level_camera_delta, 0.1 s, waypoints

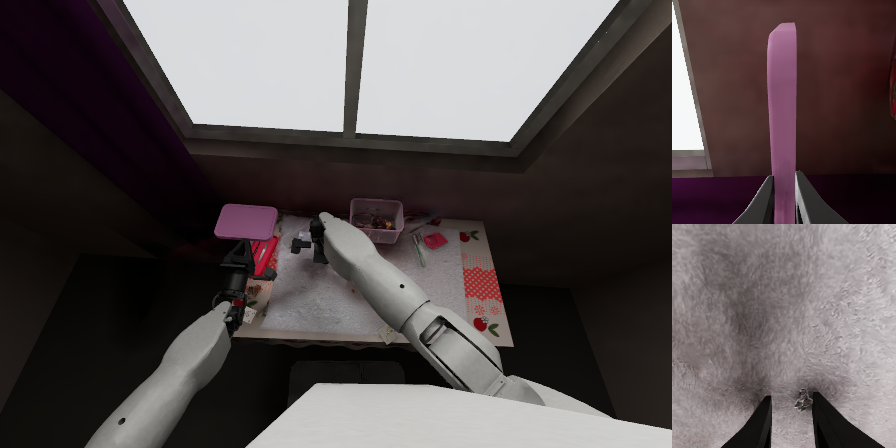R -30 866 322, -2 100 -6, 4 6 100, 22. L -258 731 320, 7 1 100, 0 100 -1, 11. Base. Head 0 62. Camera 878, 1 89 46, 100 -1 0

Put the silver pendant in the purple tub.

R501502501500500499484 L501500501500500499489 B500500500 E500498
